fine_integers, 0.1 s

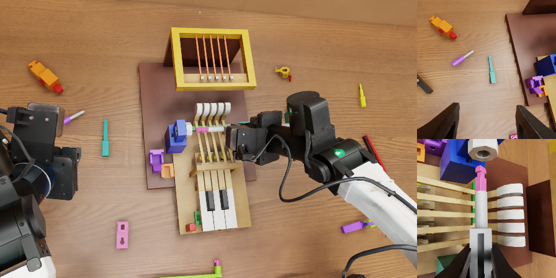R 364 -37 148, 40 53 -75, 87 4 50, 17. L 293 298 252, 59 -20 -78, -14 -98 15, 49. Camera 140 206 860, 27 -23 -93, -6 -97 23
36432,-3661,14776,-18514,-22526,-11066,1731,29325,29830,25177,27950,-1298,9469,4899

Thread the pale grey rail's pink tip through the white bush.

36579,-3670,14977,-18555,-22532,-11115,0,29323,29829,25181,27948,-1281,9467,4962
